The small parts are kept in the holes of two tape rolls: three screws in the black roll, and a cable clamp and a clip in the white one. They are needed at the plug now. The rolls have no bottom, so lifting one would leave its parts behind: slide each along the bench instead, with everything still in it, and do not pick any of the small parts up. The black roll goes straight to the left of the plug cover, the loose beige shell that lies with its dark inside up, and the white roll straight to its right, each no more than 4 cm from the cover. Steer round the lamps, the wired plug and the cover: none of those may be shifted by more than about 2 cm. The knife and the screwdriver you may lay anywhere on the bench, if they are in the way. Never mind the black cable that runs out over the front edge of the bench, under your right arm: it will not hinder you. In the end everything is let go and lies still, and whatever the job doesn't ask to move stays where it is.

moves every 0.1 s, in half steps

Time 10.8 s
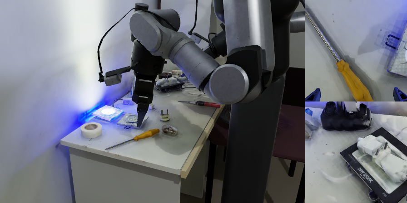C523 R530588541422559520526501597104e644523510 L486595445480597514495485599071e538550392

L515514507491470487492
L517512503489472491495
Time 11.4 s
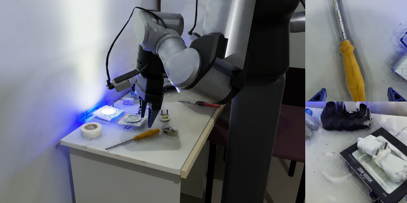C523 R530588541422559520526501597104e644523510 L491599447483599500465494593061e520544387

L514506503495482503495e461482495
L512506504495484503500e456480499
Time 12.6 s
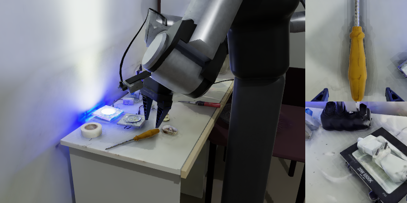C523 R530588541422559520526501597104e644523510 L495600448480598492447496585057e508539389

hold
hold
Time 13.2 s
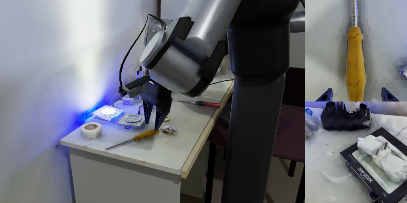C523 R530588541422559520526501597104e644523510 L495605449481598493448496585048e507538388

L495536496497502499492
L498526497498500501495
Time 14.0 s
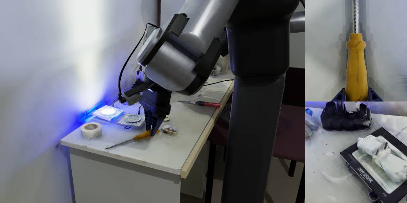C523 R530588541422559520526501597104e644523510 L494610448480598492448496586023e506537388

L500492500
L502484499
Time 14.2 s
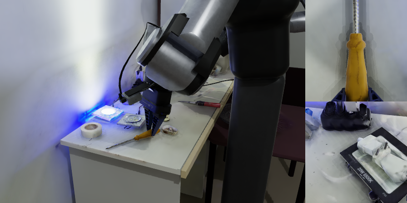C523 R530588541422559520526501597104e644523510 L495609448480598492448497586023e505536388

L498468501
L496454501e466474499
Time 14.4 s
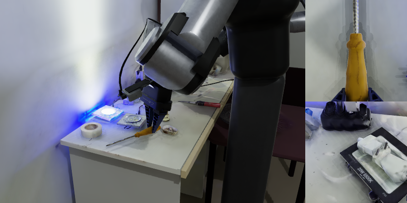C523 R530588541422559520526501597104e644523510 L495605448481598492448497585023e504535388

L495460503e461470500
L494474502
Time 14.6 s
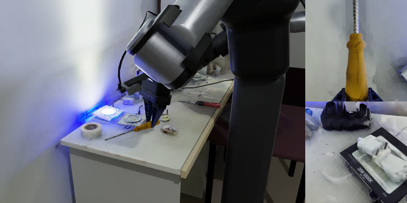C523 R530588541422559520526501597104e644523510 L494602448480598492448497585023e500533388

L500488500
L498496501
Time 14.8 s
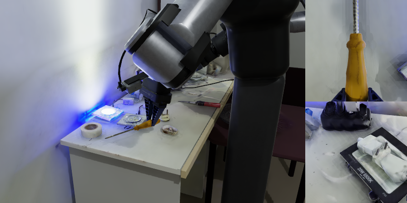C523 R530588541422559520526501597104e644523510 L495601448480598492448497586023e500532388

hold
Le492492498
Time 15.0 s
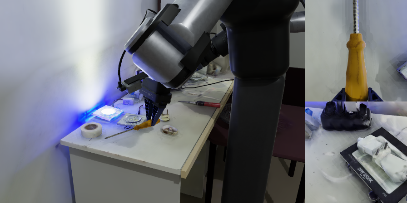C523 R530588541422559520526501597104e644523510 L494601448480598492448497586023e499532388

L493498500501514497490
L486498497501528497490
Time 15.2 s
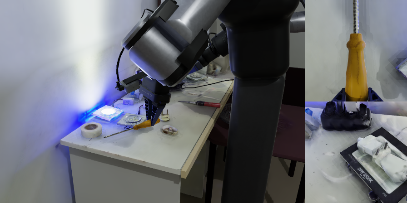C523 R530588541422559520526501597104e644523510 L494601448481598494455497589023e498530387

L483498497501534497490
L486500497501536497490
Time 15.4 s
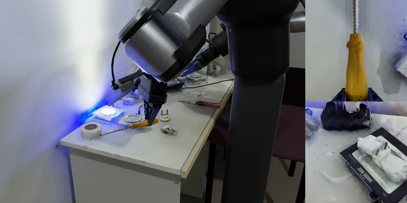C523 R530588541422559520526501597104e644523510 L492601448481598497467497594023e497527386

L484500499500536500490
L484498499499536498490e475462488
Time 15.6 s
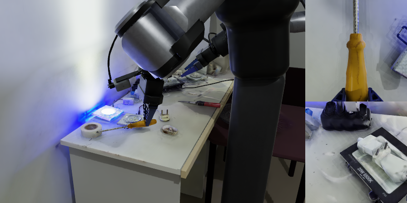C523 R530588541422559520526501597104e644523510 L491601448482598499480497598023e495524384

L484498499501538497490e477460487
L479498497500538500490
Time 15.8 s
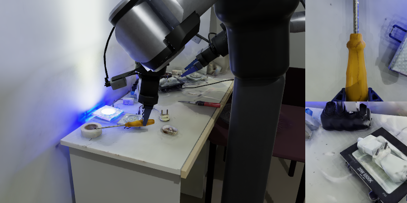C523 R530588541422559520526501597104e644523510 L489600448482598502495497600023e493520383

L485500496500536500490
L484500499501536502490
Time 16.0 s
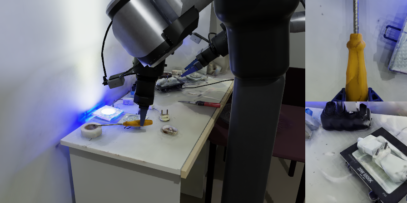C523 R530588541422559520526501597104e644523510 L488600448483598505509497600023e492518382

L483500497501536502490
L484500499501536502490
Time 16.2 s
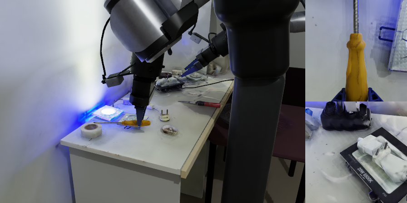C523 R530588541422559520526501597104e644523510 L486600448483598508523496597023e491515380

L483502497501536502490
L486504497501536502490
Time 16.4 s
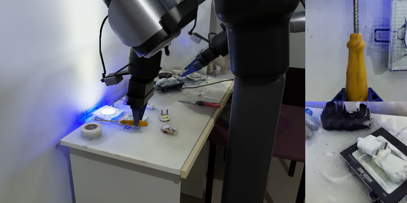C523 R530588541422559520526501597104e644523510 L484601448483598511537496593023e491513379

L485512496499534503490
L486518497501534502490
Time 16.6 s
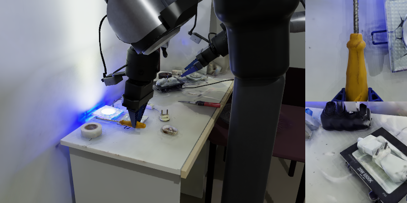C523 R530588541422559520526501597104e644523510 L483602448484598513549496587023e490511378

L491524497501520502490
L495524496e509516499
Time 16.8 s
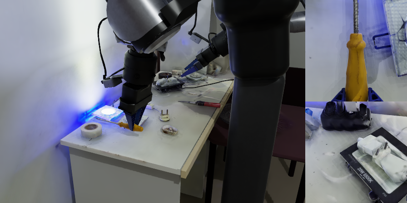C523 R530588541422559520526501597104e644523510 L482604447484598514554497584023e491511378

L503522501e510520500
L500516500
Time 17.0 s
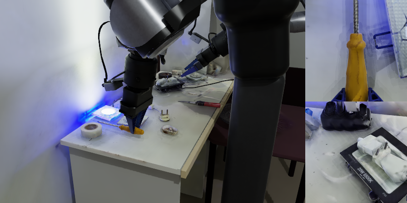C523 R530588541422559520526501597104e644523510 L482606447484598514554497584023e492513378

L498508501
L501508502
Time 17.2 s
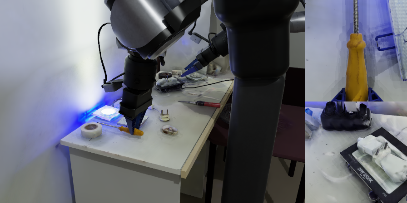C523 R530588541422559520526501597104e644523510 L482607447484598514554497584023e492514378

L501510502
L503514501
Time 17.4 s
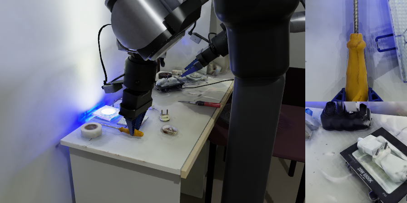C523 R530588541422559520526501597104e644523510 L482608447484598514554497584023e492514378

L501514502
L503508501
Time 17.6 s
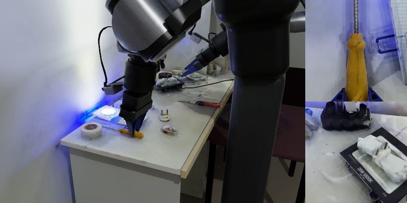C523 R530588541422559520526501597104e644523510 L482609447484598514554497584023e492515379

L502502499500500500520
L503502501500500500520
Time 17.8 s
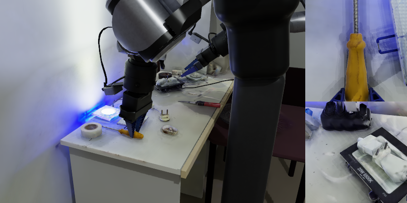C523 R530588541422559520526501597104e644523510 L482609447484598514554497584032e493515379

L503502501500500500516
hold
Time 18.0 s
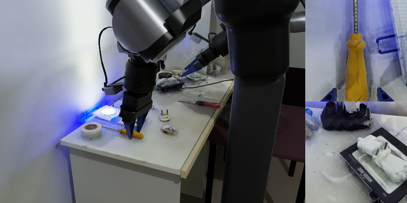C523 R530588541422559520526501597104e644523510 L482610447484598514554497584041e493515379

hold
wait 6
R500500510500500500491 L498488501
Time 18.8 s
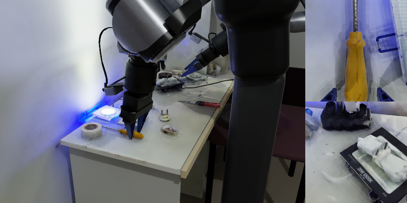C523 R530588541422559520526501597102e644523510 L483609447484598514554496584041e492515379

R499502520499500498491 L498478501
R500504546499500496468 L501458497
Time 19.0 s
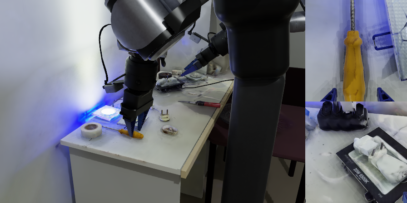C523 R530588544422560520526502597090e644524514 L483607447484598514554496584041e492514378

R499504566500502493472 L504444495
R498500547502502496485 L501462497
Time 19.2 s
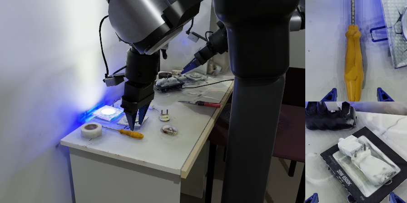C523 R530589550424561520527501596070e643525519 L483602447484598514554496584041e491511377

R494502545502500496460 L499480498
R497508560498500494462 L502486496
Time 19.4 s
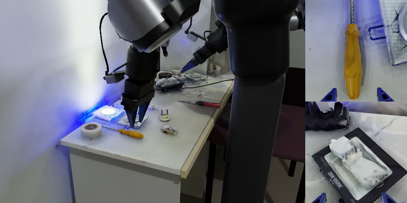C523 R530589552425563520527501596056e643525522 L484600447484598514554496584041e491510377

R495504578500502493476 L502482496
R497502548501502494494 L501488497
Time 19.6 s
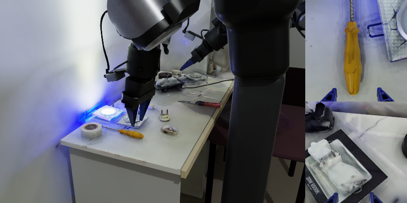C523 R529590560426565520527501596033e641525530 L484599447484598514554496584041e491509376

R493506546501500497477 L499496498
R491514557499500496477
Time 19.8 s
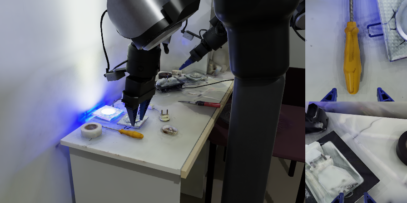C523 R529591565427566520527501596016e640525536 L484598447484598514554496584041e491509376

R489514576501502494488
R493508546
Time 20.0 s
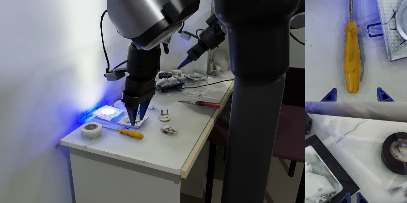C523 R528592572429567520528501596008e637525541 L484598447484598514554496584041e491509376

R491514547501500497493
R486522553499500496493
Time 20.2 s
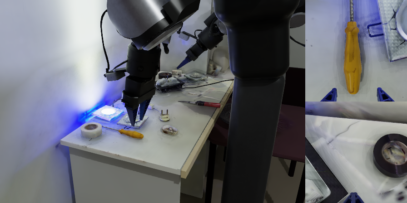C523 R527594576429568520528501596000e635525545 L484598447484598514554496584041e491509376

R486520561
R489514541501500497500
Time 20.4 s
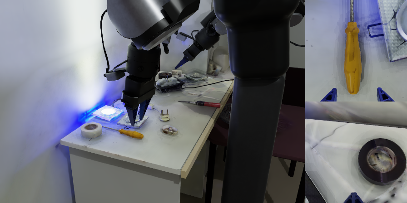C523 R525595582430569520528500596000e633525550 L484598447484598514554496584041e491509376

R491514533
R490514528499500498500
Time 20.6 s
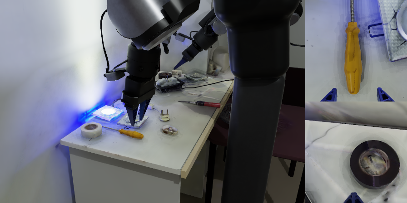C523 R524596584431569520528500596000e631524552 L484598447484598514554497584041e491509376

R492512527
R493510522501500497500
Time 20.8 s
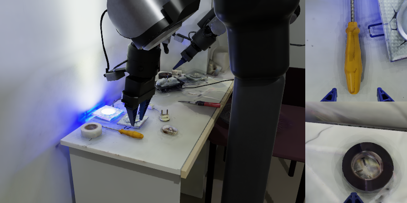C523 R524598588431570520528500596000e629524554 L484598447484598514554497584041e491509376

R492508517
R495506513
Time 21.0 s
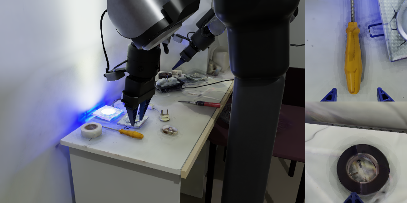C523 R523599589432570520528500596000e628524556 L484598447484598514554497584041e491509376

R498504508
R498504508
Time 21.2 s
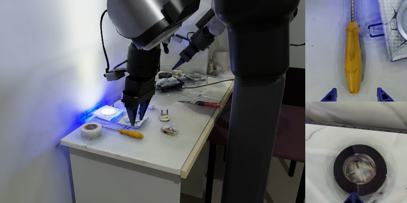C523 R523599590432570520528500596000e628524556 L484598447484598514554497584041e491509376

R497506509
R495506511
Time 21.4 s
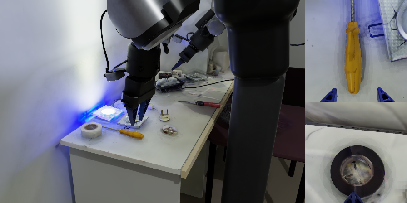C523 R522600591432570520528500596000e627524557 L484598447484598514554497584041e491509376

R495506511499502498500
R497502507
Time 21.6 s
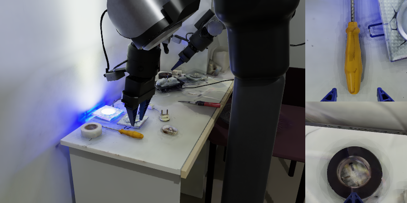C523 R522600592432570520529500596000e626524557 L484598447484598514554497584041e491509376

hold
hold
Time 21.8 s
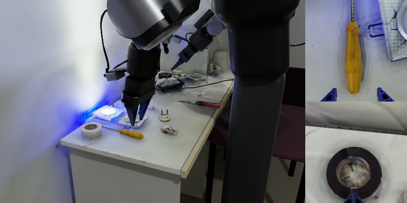C523 R522600592432571520529500596000e626525557 L484598447484598514554497584041e491509376

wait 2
R494502502
R488506503
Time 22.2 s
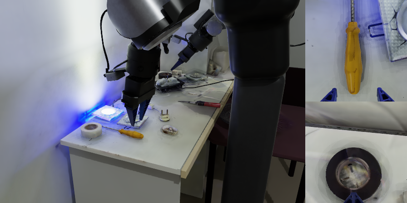C523 R521600592432571520529500596000e625525558 L484598447484598514554497584041e491509376

R473512506
R464520510
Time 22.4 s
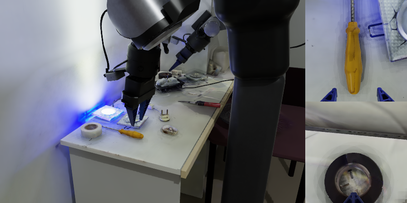C523 R518602593432571520529500596000e623527558 L484598447484598514554497584041e491509376

R467524508
R477530506
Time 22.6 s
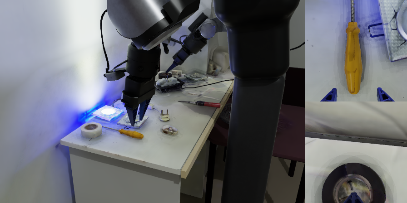C523 R515604594432571520529500596000e619529559 L484598447484598514554497584041e491509376

R488526503
R494520502
